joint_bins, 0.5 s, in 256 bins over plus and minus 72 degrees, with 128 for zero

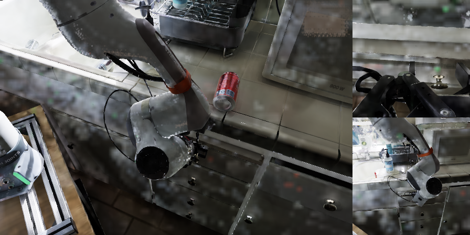R joints -13 25 -23 -133 89 130 33, 490 -209 -112, 58 41 -71, 58 -81 1, 60. Camera 189 -609 585, 35 56 -75, 85 -53 0

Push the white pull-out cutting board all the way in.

122 132 126 129 126 123 123 174
